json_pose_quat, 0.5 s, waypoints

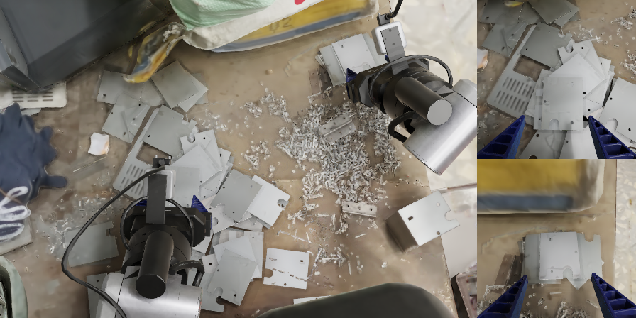R 522 -282 64, 71 8 -70, 12 -99 0, 70. L 369 93 72, 65 -17 -74, -26 -97 0, 68. Camera 144 36 1097, 25 -6 -97, -23 -97 0
{"right": {"position": [0.522, -0.282, 0.064], "rotation": [0.022, -0.921, -0.055, -0.384], "gripper": 0.070}, "left": {"position": [0.369, 0.093, 0.072], "rotation": [0.045, 0.926, -0.124, 0.354], "gripper": 0.068}}

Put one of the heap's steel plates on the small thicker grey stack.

{"right": {"position": [0.522, -0.283, 0.064], "rotation": [0.021, -0.921, -0.055, -0.384], "gripper": 0.069}, "left": {"position": [0.392, 0.079, 0.021], "rotation": [0.069, 0.911, -0.132, 0.384]}}
